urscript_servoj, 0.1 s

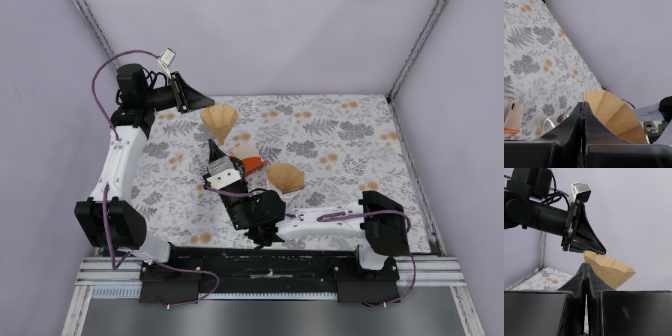R joints 82 98 72 70 47 -48, 199 120 434, 79 41 45, 36 -91 20, 0. L joints 0 88 88 -15 64 -35, 372 149 399, 42 -90 -10, -57 -35 74, 0. Camera -162 6 947, 50 4 -86, 1 -100 -4
servoj([1.4278, 1.7151, 1.2492, 1.2263, 0.8127, -0.8428]) # right
rq_move(255) # right
servoj([0.0024, 1.5284, 1.5323, -0.2577, 1.1195, -0.6051]) # left
rq_move(255) # left

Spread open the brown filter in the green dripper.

servoj([1.4379, 1.6848, 1.2235, 1.2385, 0.8389, -0.8646]) # right
servoj([0.0003, 1.3070, 1.1175, 0.2026, 1.0865, -0.6195]) # left
